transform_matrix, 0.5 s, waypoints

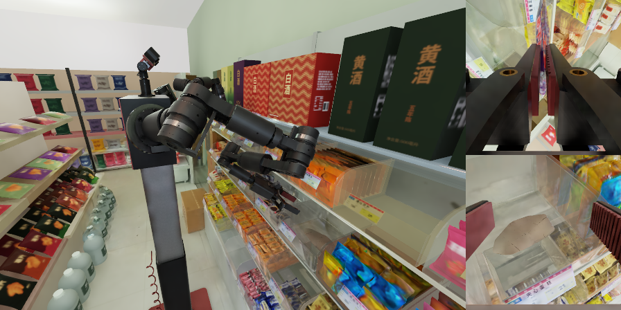R 460 -389 222, 75 -44 -49, -51 -86 0, 79. L 320 290 504, 51 67 -54, -73 0 -68, 4. Camera -44 -915 700, 35 87 -34, 93 -38 0
right matrix: 0.423 -0.510 0.749 0.460 -0.251 -0.860 -0.444 -0.389 0.871 0.000 -0.492 0.222; gripper: 0.079
left matrix: 0.459 -0.730 0.507 0.320 -0.741 0.000 0.671 0.290 -0.490 -0.684 -0.541 0.504; gripper: 0.004

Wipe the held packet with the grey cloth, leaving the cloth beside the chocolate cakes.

right matrix: 0.423 -0.509 0.749 0.460 -0.251 -0.861 -0.443 -0.389 0.871 0.000 -0.492 0.222; gripper: 0.080
left matrix: 0.556 -0.570 0.605 0.373 -0.767 -0.073 0.637 0.280 -0.319 -0.818 -0.478 0.481; gripper: 0.000
